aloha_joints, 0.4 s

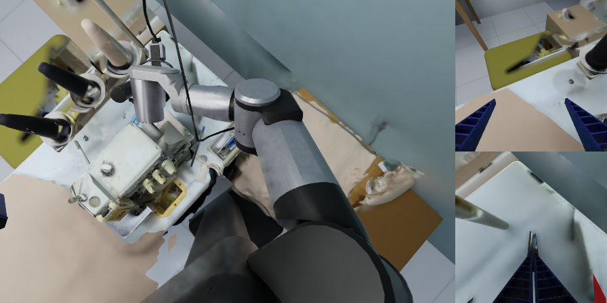R joints -52 -29 51 -67 -20 70 -7, 515 -234 21, 47 -30 -83, -54 -84 0, 5. L joints -3 29 24 -126 46 74 103, 437 331 230, 78 -19 -60, -26 -97 -3, 103. Camera 169 -201 727, 2 -4 -100, -60 -80 2
[-0.051, 0.514, 0.420, -2.191, 0.808, 1.298, 1.791, 1.00, -0.903, -0.513, 0.897, -1.172, -0.351, 1.230, -0.119, 0.05]

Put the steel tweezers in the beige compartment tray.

[-0.051, 0.514, 0.420, -2.191, 0.808, 1.298, 1.791, 1.00, -0.857, -0.541, 0.886, -1.300, -0.312, 1.340, -0.008, 0.00]
